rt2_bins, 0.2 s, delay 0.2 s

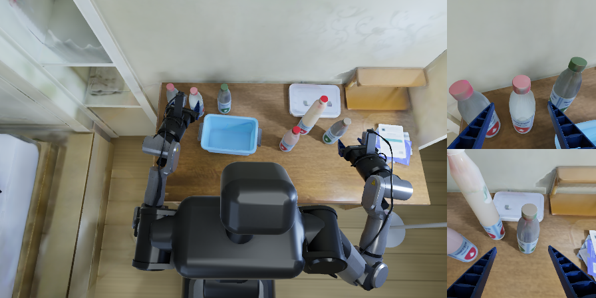R 355 -455 231, 79 7 -61, 8 -100 -1, 74. L 528 189 224, 90 -24 -37, -26 -97 1, 72. Camera -12 35 1261, 30 1 -95, 1 -100 0

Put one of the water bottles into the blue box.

0 133 126 128 128 128 124 72 128 128 129 128 128 128 74
